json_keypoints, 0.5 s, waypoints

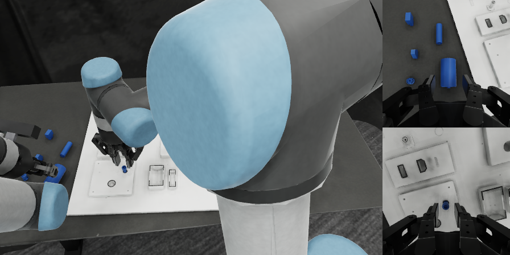R 384 105 63, 0 1 -100, -36 -93 -1, 26. L 371 301 75, 40 -15 -91, -36 -93 0, 44. Camera -130 2 726, 67 -10 -74, -15 -99 0
{"right": {"points": [383.7, 104.6, 182.7, 392.4, 126.8, 62.8, 375.9, 83.8, 62.5]}, "left": {"points": [323.7, 319.9, 183.9, 359.8, 271.6, 75.4, 382.7, 331.1, 75.3]}}

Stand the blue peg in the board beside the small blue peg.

{"right": {"points": [445.4, -84.0, 193.1, 453.8, -61.8, 73.2, 437.3, -104.9, 72.9]}, "left": {"points": [323.8, 319.9, 183.9, 359.8, 271.6, 75.3, 382.7, 331.0, 75.2]}}
